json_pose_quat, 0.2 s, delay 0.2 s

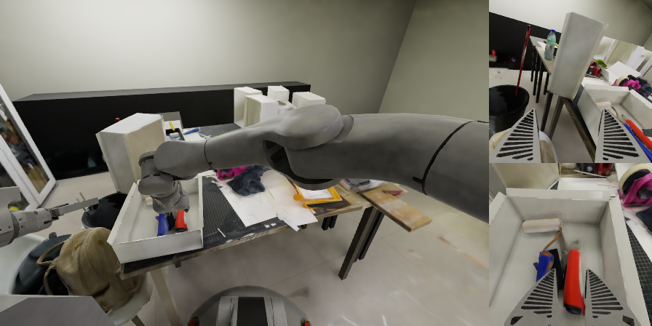R 307 274 72, 52 15 -84, 28 -96 0, 52. L 262 574 142, 90 -18 -40, -7 -96 28, 113. Base. Camera -235 22 590, 87 1 -50, 1 -100 0
{"right": {"position": [0.307, 0.274, 0.072], "rotation": [0.042, -0.950, -0.135, -0.278], "gripper": 0.052}, "left": {"position": [0.262, 0.574, 0.142], "rotation": [0.137, 0.836, 0.043, 0.529], "gripper": 0.113}, "base": [0.000, 0.000, 0.000]}

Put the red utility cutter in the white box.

{"right": {"position": [0.300, 0.260, 0.148], "rotation": [0.042, -0.950, -0.137, -0.279], "gripper": 0.053}, "left": {"rotation": [0.138, 0.836, 0.043, 0.529], "gripper": 0.114}}
